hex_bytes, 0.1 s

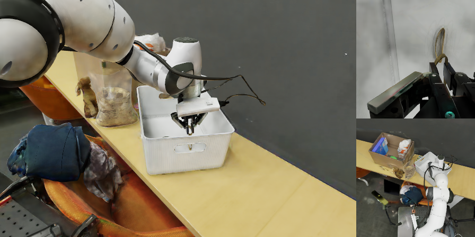R 67 482 681, 10 99 12, -97 13 -19, 16. Camera 549, 2 54 84, 100 -5 0

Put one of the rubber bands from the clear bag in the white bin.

80C7FE828800800800FFD
